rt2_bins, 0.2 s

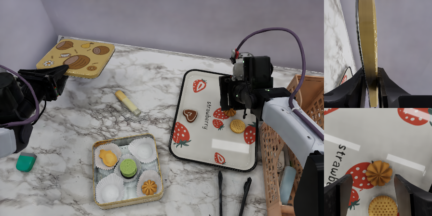R 548 -134 66, 64 23 -73, 34 -94 0, 57. L 471 358 190, 98 1 -20, 20 1 98, 12. Camera 49 -7 752, 53 10 -84, 19 -98 0

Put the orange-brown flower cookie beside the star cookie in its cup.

0 128 127 128 128 128 127 85 128 128 128 128 128 128 255
